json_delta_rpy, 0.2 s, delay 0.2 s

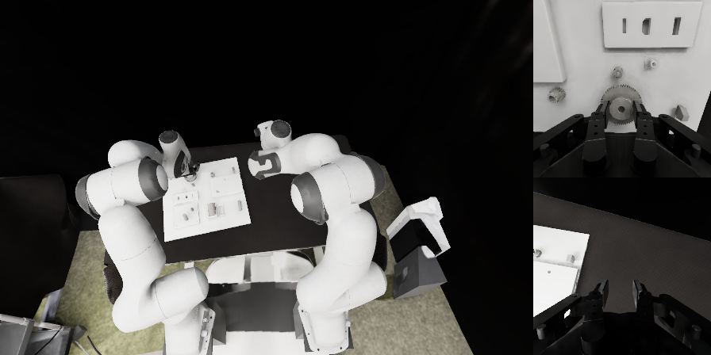R 623 -73 180, 40 14 -91, 33 -94 0, 34. L 623 298 55, 15 0 -99, -16 99 -2, 31. Camera -175 -33 1194, 55 -3 -83, -6 -100 -1

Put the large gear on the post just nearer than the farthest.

{"left": {"position": {"x": -1.4, "y": 0.3, "z": -2.5}, "rotation": {"roll": -0.2, "pitch": 2.8, "yaw": 0.1}, "grip": 0.00}}
